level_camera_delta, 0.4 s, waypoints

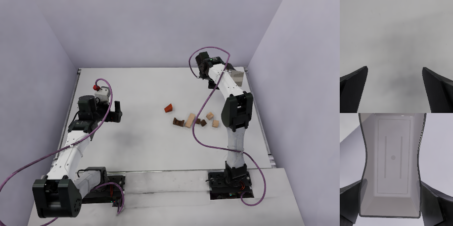R 341 730 644, 73 59 35, 11 -61 78, 80. L -264 784 466, 22 57 79, 97 -8 -21, 91. Camera 952, 2 86 51, 100 -3 0

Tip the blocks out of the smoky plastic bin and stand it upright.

R520522524521518537459 L500500500
